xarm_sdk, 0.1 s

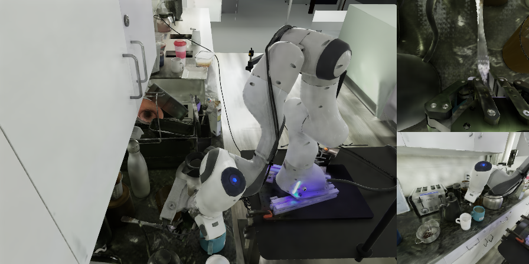R 489 299 215, 46 -16 -87, -28 -96 3, 19. Camera 424 780 993, -1 -79 -62, -100 1 0
arm.set_servo_cartesian([489.5, 299.1, 215.2, 177.9, -29.3, -15.0])
arm.set_gripper_position(185)

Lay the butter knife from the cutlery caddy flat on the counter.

arm.set_servo_cartesian([503.6, 312.4, 169.7, 179.8, -29.4, -15.1])
arm.set_gripper_position(1)
